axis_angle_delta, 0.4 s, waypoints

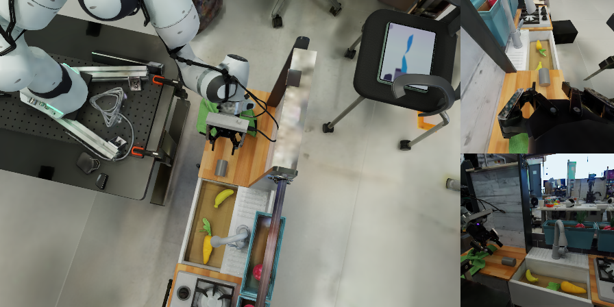R 556 -31 87, 5 -72 -70, -100 -5 -2, 66. Camera 643 -250 1227, -5 19 -98, 96 26 0

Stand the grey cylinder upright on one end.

position: 0.7 -5.0 -6.3; rotation: -0.43 0.82 0.38 1.1; gripper: 6.6
